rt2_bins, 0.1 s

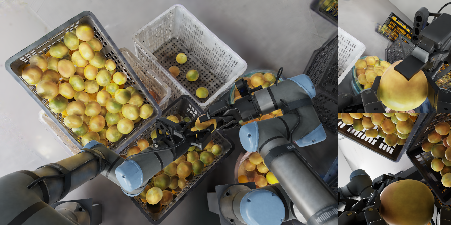R 279 -180 584, -16 86 -49, -29 -52 -80, 61. L 278 -176 588, 50 -81 -31, -55 -57 61, 58. Camera 93 5 1332, 30 -9 -95, -10 -99 6

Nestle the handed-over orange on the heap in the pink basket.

0 128 128 128 129 128 129 193 128 128 126 129 129 128 182
